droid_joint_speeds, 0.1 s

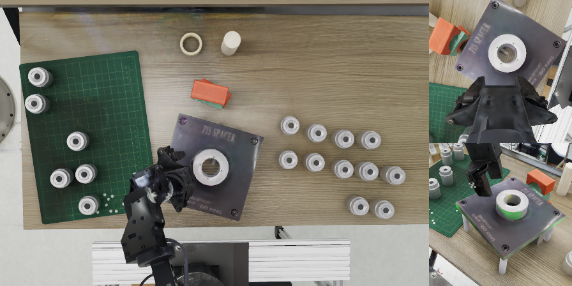R joints 18 -14 37 -20 67 100, 230 22 129, 13 -31 -94, -96 -27 -4, 44. Camera 311 2 866, -5 -5 -100, -1 -100 5

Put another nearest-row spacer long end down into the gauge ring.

[-0.48, -0.28, 0.26, -0.26, -0.09, -0.47, 0.14]
